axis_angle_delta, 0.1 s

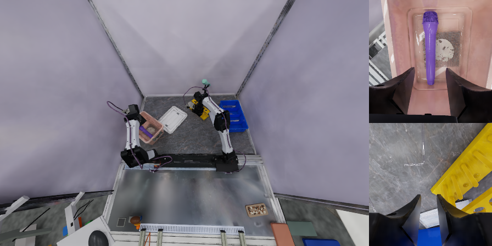R 412 -91 97, 4 23 -97, 97 -23 -2, 27. L 247 423 199, 35 45 -82, 78 -63 -1, 50. Camera -164 12 955, 49 4 -87, 1 -100 -4

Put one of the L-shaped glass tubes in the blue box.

right position: 0.8 2.8 -1.4; rotation: -0.25 -0.89 -0.39 2.1; gripper: 2.8
left position: 0.0 0.0 0.0; rotation: -0.97 0.00 -0.26 0.1; gripper: 5.0
